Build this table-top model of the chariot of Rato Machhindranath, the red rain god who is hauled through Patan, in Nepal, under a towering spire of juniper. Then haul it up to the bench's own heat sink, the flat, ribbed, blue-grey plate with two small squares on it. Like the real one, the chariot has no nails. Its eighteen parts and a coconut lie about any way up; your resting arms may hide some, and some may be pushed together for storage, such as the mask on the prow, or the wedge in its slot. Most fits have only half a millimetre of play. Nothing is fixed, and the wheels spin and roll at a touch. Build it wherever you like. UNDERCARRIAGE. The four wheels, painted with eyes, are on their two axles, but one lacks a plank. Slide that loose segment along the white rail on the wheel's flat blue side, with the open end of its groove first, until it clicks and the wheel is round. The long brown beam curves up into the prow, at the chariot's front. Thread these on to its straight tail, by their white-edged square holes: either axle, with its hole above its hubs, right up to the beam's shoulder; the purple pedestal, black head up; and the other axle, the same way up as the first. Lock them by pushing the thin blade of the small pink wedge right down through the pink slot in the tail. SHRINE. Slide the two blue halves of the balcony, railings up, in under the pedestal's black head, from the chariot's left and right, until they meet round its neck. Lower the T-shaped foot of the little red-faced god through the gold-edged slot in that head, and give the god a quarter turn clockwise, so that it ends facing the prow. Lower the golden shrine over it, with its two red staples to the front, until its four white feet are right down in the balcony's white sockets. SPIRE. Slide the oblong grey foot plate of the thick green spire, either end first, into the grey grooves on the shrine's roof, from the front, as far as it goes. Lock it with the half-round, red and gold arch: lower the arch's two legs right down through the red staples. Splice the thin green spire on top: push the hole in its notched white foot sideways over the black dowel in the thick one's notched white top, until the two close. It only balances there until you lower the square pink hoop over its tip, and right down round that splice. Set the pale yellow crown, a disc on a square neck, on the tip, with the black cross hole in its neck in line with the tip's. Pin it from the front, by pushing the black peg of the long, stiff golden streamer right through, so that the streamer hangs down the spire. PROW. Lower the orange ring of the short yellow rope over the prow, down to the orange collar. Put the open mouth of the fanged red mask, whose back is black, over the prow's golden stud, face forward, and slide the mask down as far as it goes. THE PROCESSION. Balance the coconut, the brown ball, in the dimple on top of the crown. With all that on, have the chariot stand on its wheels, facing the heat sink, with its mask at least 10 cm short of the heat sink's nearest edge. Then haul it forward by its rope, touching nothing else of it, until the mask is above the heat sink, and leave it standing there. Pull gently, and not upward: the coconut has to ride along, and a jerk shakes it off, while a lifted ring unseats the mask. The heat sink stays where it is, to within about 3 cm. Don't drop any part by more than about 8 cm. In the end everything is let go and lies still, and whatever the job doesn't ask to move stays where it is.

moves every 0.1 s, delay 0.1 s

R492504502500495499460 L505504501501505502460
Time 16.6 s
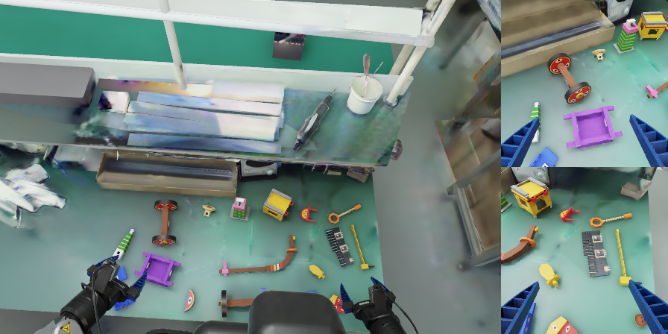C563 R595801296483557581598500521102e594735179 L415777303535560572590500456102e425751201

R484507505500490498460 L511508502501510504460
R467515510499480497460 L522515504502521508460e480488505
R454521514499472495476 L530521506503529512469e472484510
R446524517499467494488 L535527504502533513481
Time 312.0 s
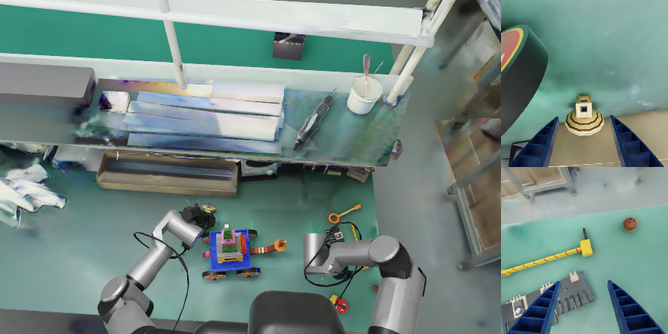C563 R602826315565575508498513401054e593718295 L462829363515588545405501531057e423750275

R519517495492488493500
R509507500496495496500e505515492
R503503499e507510493
R500501498
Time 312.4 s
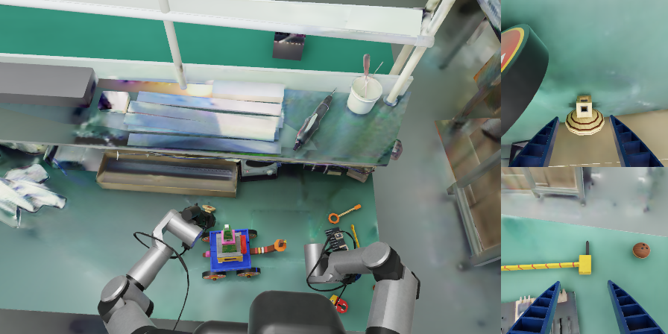C563 R608831314570570512514503401054e592725292 L463829363515588545405501531057e423750275

hold
R501499501
hold
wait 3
L501506503500501501489
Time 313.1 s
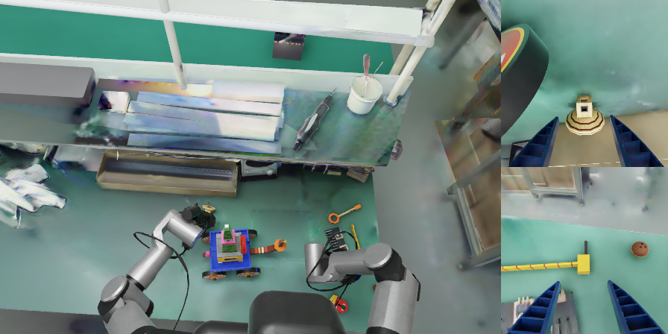C563 R608831314570570512513503401054e593726292 L463829363515588545405501531057e424750275

L501511506500501501489
L502517508500500501493
L503519509
L503516507
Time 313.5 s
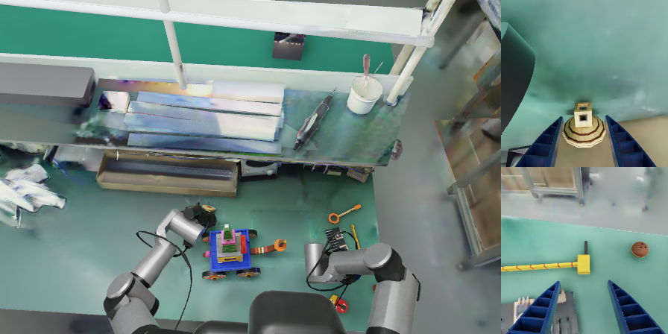C563 R608831314570570512513503401054e593726292 L464835366514588545405499532047e428751278

L502511506
L501506503
L500502501
hold
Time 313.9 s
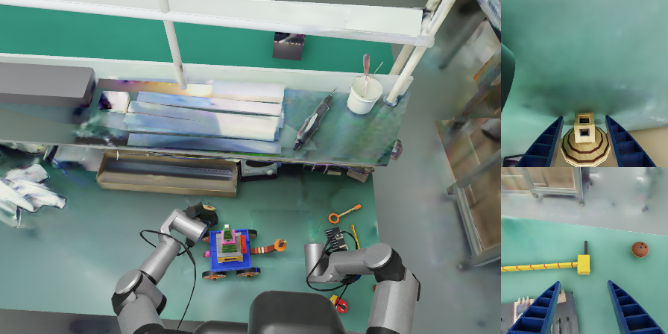C563 R608831314570570512513503401054e593726292 L464838368514588545405499531047e431752279

hold
L499500500500500500461
L499500500500500500461
L499500500500500500475
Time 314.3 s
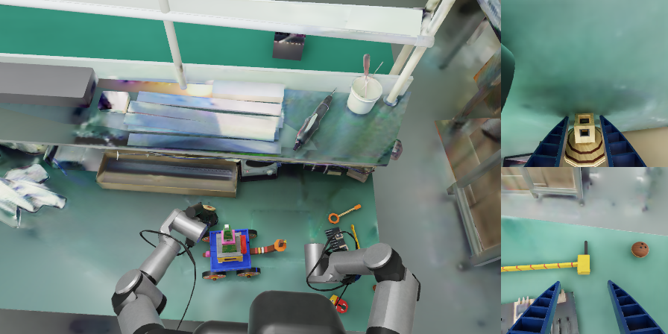C563 R608831314570570512513503401054e593726292 L464838368514588545405500531027e431752279

L499500500500500500490
L499500500500500500490
L500500500500500500490
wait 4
L500493500
L500487500
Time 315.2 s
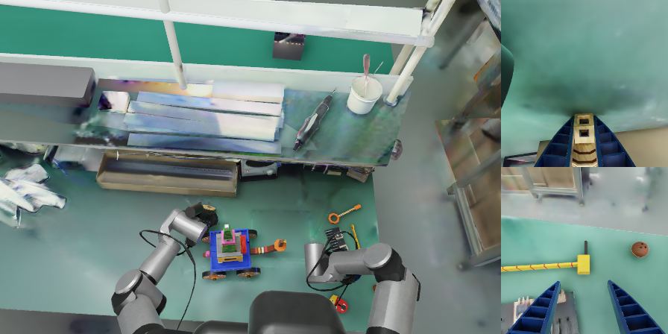C563 R608831314570570512513503401054e593726292 L464838368514588545405500532020e431752279

L502470501501501499490
L503457500502502498490
L509444501505506494490
L513440499506509492490
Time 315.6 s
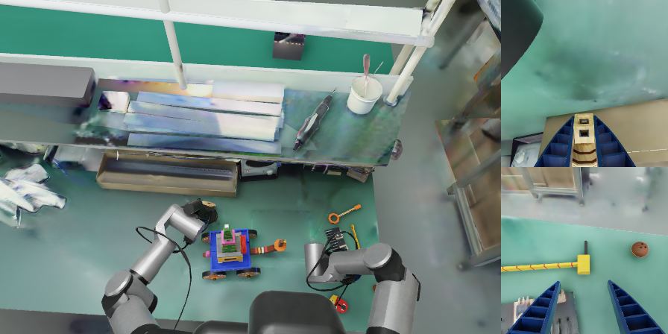C563 R608831314570570512513503401054e593726292 L466824368518587546406501534020e424749278

L514437497507510491490
L517435495508511490490e479490489
L517435493508512490490e481491488
L518435492508512489490
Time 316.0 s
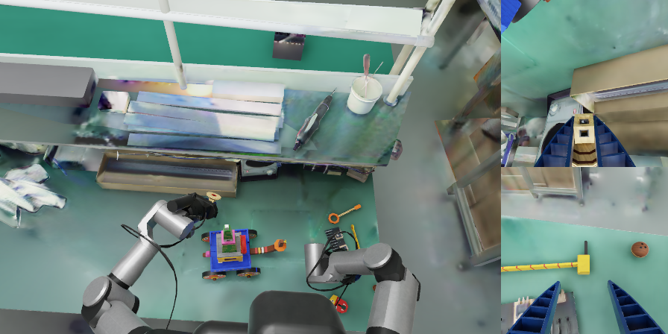C563 R608831314570570512513503401054e593726292 L473799366537578550413509549020e414743274

L517436490509513488490
L517437487509514488490
L516438484510514487490
L517437482511515486490
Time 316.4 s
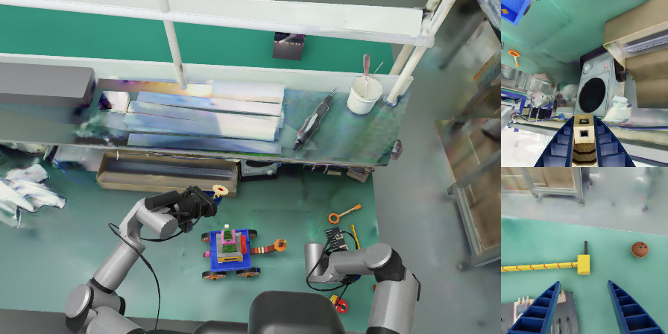C563 R608831314570570512513503401054e593726292 L481773361559564550427515567020e407738270

L515440476511516485490
L515441472511517484490
L512447464512519483490e505518485
L511450459513520481490e511525486
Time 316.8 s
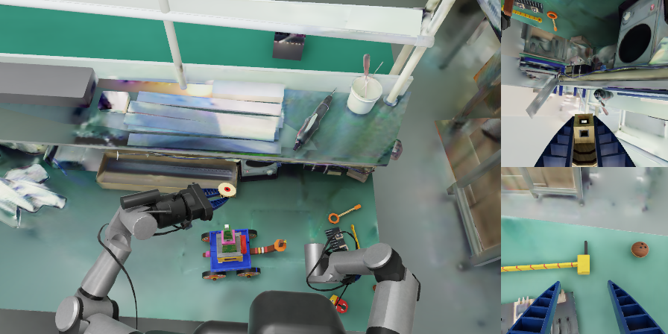C563 R608831314570570512513503401054e593726292 L488748351582541540450515586020e405738265

L505461453513521479490
L501471450514522479490
L498490458510517483490
L496502468508513487490
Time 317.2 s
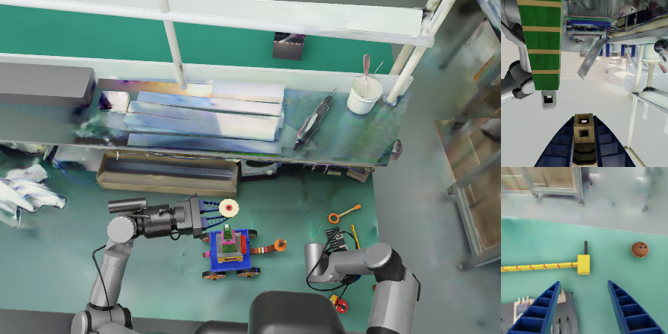C563 R608831314570570512513503401054e593726292 L491734331598510517483505598020e411749260

L497508482504507492490
L498508494501502496490
L500505498
hold
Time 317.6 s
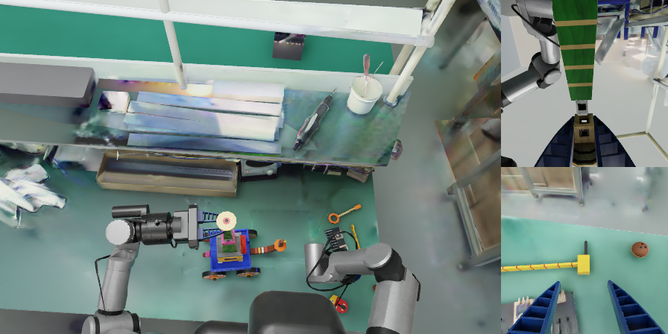C563 R608831314570570512513503401054e593726292 L490736325600500508492500600020e415753257

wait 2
L500501499499500500490
L499502499499501501490
L499505500
L499507501
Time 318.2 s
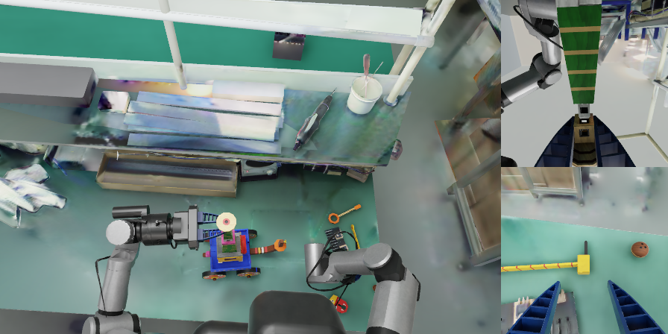C563 R608831314570570512513503401054e593726292 L490737324600500508492501600020e415754257

L500506500
L500504500
L500503500
hold
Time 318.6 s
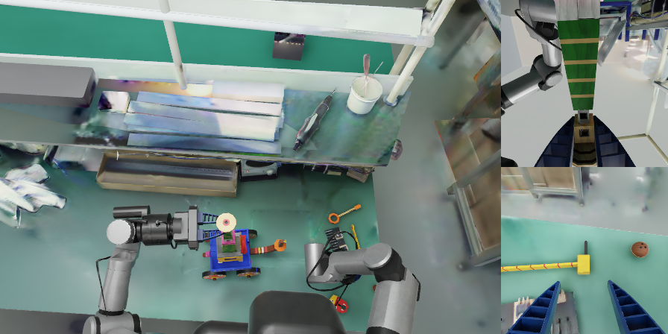C563 R608831314570570512513503401054e593726292 L490739324600500507493501600020e415754257

hold
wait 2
L500502500
L500504500
L500507500
